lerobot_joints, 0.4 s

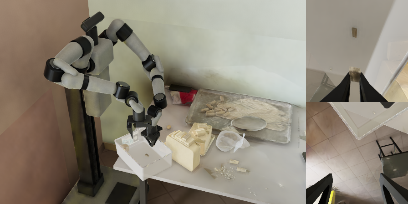R joints -70 85 -75 -124 -15 11 -70, 359 -296 274, 7 -13 -99, 92 38 1, 66. L joints -45 -2 -68 -74 -56 -43 -77, 366 -153 108, 4 0 -100, 33 94 1, 12. Camera 849 -1448 1317, -29 77 -56, 94 35 0
{"right_j1.pos": -70.1, "right_j2.pos": 85.2, "right_j3.pos": -74.8, "right_j4.pos": -124.4, "right_j5.pos": -15.3, "right_j6.pos": 10.8, "right_j7.pos": -69.5, "right_grip.pos": 73, "left_j1.pos": -44.9, "left_j2.pos": -2.3, "left_j3.pos": -67.9, "left_j4.pos": -74.0, "left_j5.pos": -56.4, "left_j6.pos": -43.2, "left_j7.pos": -76.7, "left_grip.pos": 14}

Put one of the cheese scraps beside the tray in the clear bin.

{"right_j1.pos": -70.1, "right_j2.pos": 85.2, "right_j3.pos": -74.8, "right_j4.pos": -124.4, "right_j5.pos": -15.3, "right_j6.pos": 10.8, "right_j7.pos": -69.5, "right_grip.pos": 74, "left_j1.pos": -40.0, "left_j2.pos": -6.8, "left_j3.pos": -68.3, "left_j4.pos": -65.5, "left_j5.pos": -65.3, "left_j6.pos": -44.2, "left_j7.pos": -70.8, "left_grip.pos": 8}
